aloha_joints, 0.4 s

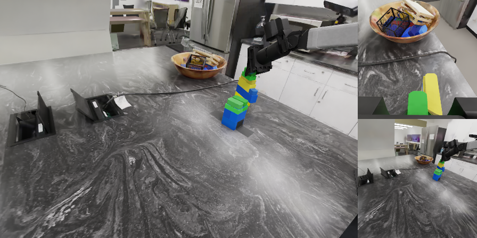R joints -25 108 90 -18 14 10, 461 -249 164, 62 -55 -57, -66 -75 0, 28. Camera 298 563 454, 43 -69 -58, -83 -56 5
[-0.434, 1.886, 1.576, -0.316, 0.237, 0.169, 0.38]

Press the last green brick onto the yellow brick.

[-0.520, 1.940, 1.632, -0.305, 0.160, 0.113, 0.00]
